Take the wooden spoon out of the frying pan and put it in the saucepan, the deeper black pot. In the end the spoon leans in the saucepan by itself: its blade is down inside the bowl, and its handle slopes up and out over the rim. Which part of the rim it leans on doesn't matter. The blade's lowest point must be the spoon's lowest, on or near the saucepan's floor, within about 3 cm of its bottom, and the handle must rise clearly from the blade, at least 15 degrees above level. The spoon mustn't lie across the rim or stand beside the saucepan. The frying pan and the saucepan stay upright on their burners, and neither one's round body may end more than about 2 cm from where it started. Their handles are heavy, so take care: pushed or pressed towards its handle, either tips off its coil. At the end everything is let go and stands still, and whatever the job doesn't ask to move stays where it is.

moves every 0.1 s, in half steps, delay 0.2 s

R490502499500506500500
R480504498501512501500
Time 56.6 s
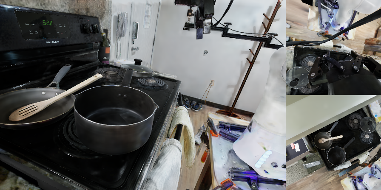C526 R552507388519594473484476404088e640436345

R459506495503522500495
R446508494504530498495
R433510491504534498494
R430512494504536501500
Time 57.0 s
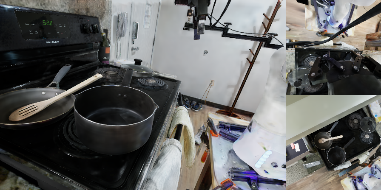C526 R545508387515595472470478407083e638435345

R432510492504538501500
R432510492504538498500
R432512492504538498495
R429514492504538498495
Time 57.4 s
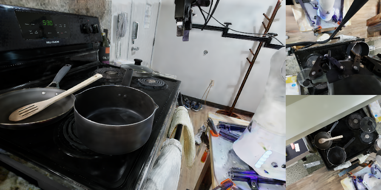C526 R531510385507596472445481419081e630433346

R433514493504538498494
R433514493503538497500
R430516494503538497500
R430516494503538497500
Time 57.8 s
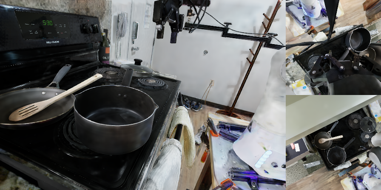C526 R517513384501597474424484437074e622431347

R430514494504538496495
R433514493504538496495
R432518495503538497494
R433520493503538497500
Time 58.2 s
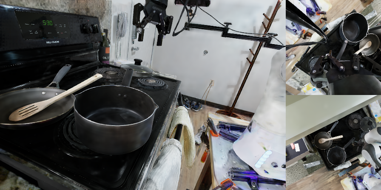C526 R503517383497597477409488461069e613431349

R433520493503536497495
R432518492501536496500
R433520493501538496495
R433522493501538496500
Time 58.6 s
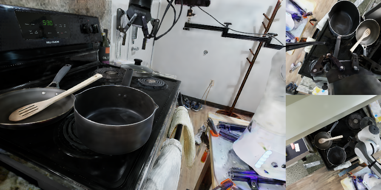C526 R489521381493598480401490487063e604431352

R434524492503538494500
R436524493503538494500
R436526493501538496500
R437528495501538496500
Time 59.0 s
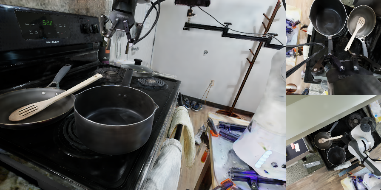C526 R476526380492598482401494516060e593433355

R442532493500536494500
R446530491500532494500
R462520495500522497500
R473516497501518499500
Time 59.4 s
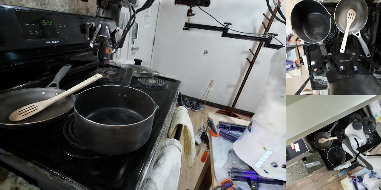C526 R464533379491598484409498541060e584436357

R479516497501518499500
R477520495501514499500
R477518495499512499500
R486510498499510499500
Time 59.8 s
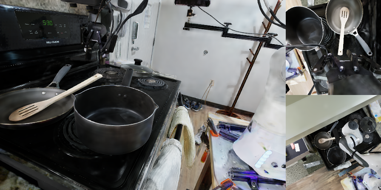C526 R459537378490598486415499552060e579438358

R493502499
R493504496500506500500
R490508496500508500500
R489514498501508499500
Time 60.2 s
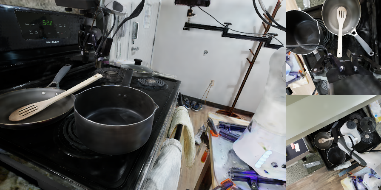C526 R458538377490598486418500557060e576440359

R487514499501508499500
R492506500
hold
hold
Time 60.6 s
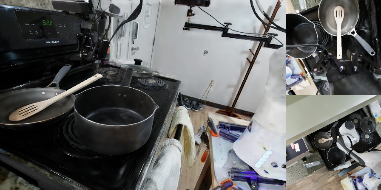C526 R456541377490599486421500561060e574440359

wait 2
R499506501
R499516504
R497536506
R496546504
R496538502
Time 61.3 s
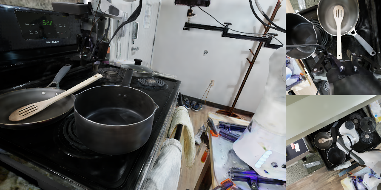C526 R456545378490599487421500561060e573441360

R496526499
R497520497
R497524497
R497522497
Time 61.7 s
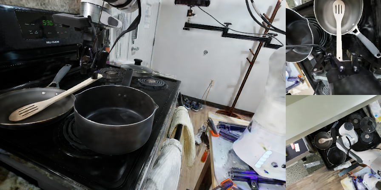C526 R455550378490599487421500561060e571443360

R497516497
R497508497
R497510497
R497512497
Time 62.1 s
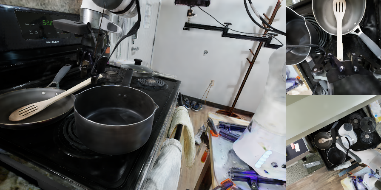C526 R455553378490599487421500561060e569444360

R499514499
R499510499499502501460
R499504499499502501460
R499502499499500501460
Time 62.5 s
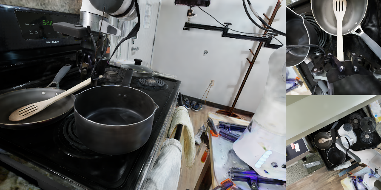C526 R455555377490599487421500561057e569444360

R499502499500500500460
R499502499500500500464
R500502500500500500474
R500500500500500500475
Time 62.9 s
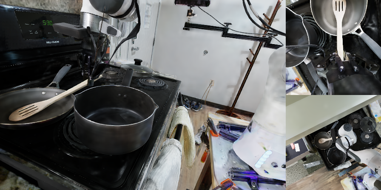C526 R454555377489599487421500562025e569444360

R500500500500500500475
R500490500500500500475
R500478500
R506452500
R513432498
R528416496
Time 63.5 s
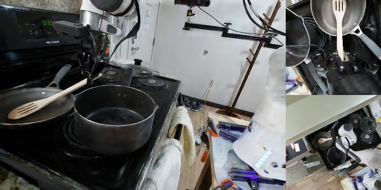C526 R454552377489598487421500562025e571443360

R541412494
R565420491
R580430489
R583456489501500499490
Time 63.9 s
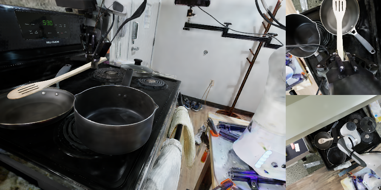C526 R462534376489599487421500562025e581437357

R576472490
R566482492503500497490
R568486494
R572486492504500498490
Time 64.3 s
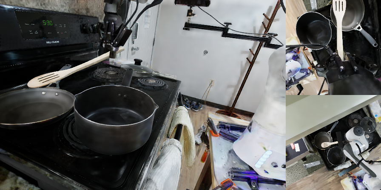C526 R477527374490599487421500562025e597432352

R573492493
R573496493504500498490
R573498493
R572500492503500497490
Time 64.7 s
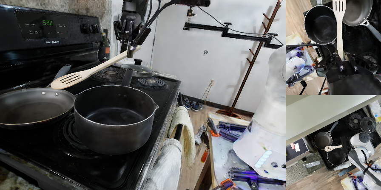C526 R491525372491599489421500562025e610431349

R565500494
R554500494
R542504498503500500490
R534502498
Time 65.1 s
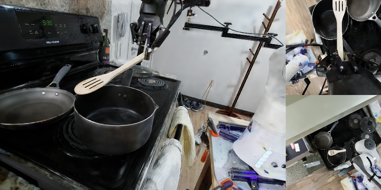C526 R504525371492599490421500562025e621431345

R528500499
R520500499
R518500500
R516502501
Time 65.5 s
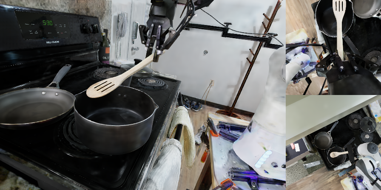C526 R509525370492599491421500562025e627432343

R518500500
R518500500
R518500500
R513500501
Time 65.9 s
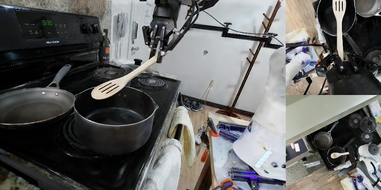C526 R512526370492599491421500562025e629433343

R507500501
R504498501
hold
hold
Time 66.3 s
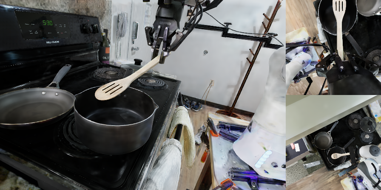C526 R514526370492599491421500562025e631433342

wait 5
R496506496501500499490
R491514492
R482524481507500495490
R475530474511500491490
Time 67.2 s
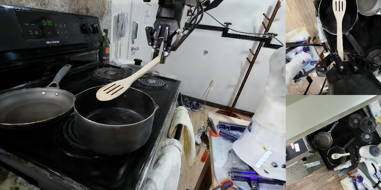C526 R514527369493599492421500562025e630433342

R473528470516500488490
R472520475516500488490
R478524480515502489490
R484528482511502491490
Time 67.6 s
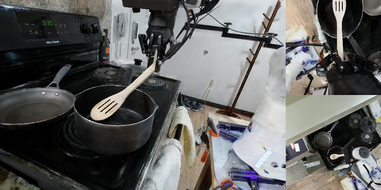C526 R509532364500600501421499561025e623432342

R487528491508500494490
R489522498
R493518499
R496518499
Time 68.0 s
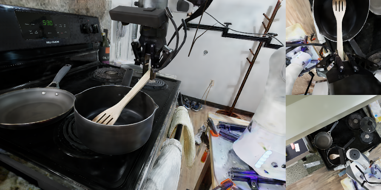C526 R507538361505600507421500561025e616431342

R497518497
R496514499
R496514499
R497516500
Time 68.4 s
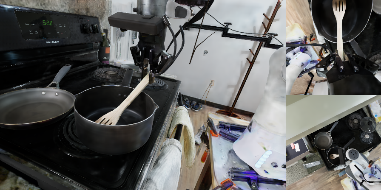C526 R507541361505600507421500561025e615431343

R497514500
R497508500
hold
hold
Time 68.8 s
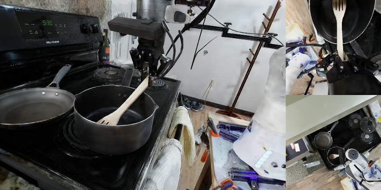C526 R507543361505600507421499561025e614431343

hold
R497500500500502500535
R499500499500502500535
R500498500500500500535
R500498500500500500526
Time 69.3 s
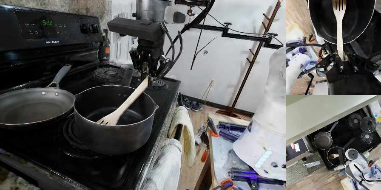C526 R506543361505600507421499562034e614431343

R500488500499500499516
R500478500499500499507
R501454499
R503438500
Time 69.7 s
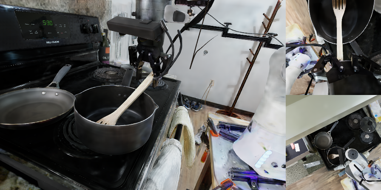C526 R506541361506600507421500562060e615431343

R504414498
R503402497
R501418499
R501442499
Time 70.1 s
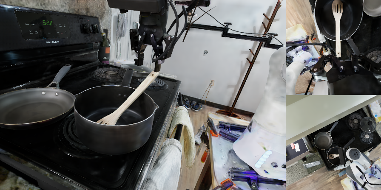C526 R506523361505600508421499562060e619431342

R501480499
R501494499
hold
hold
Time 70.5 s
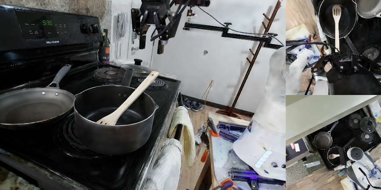C526 R506518361506600507421500562060e620431341

hold
hold
hold
hold
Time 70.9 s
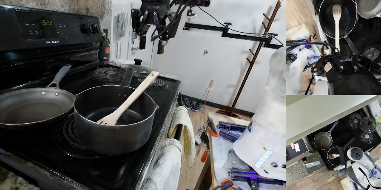C526 R506518361506600507421500562060e620431341

hold
hold
hold
hold
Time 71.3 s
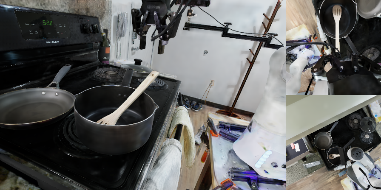C526 R506518361506600507421500562060e621431341

hold
hold
hold
hold
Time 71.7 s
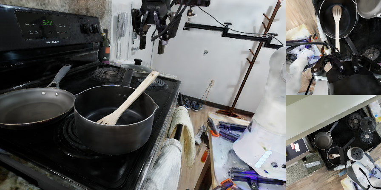C526 R506518361506600507421500562060e621431341

done
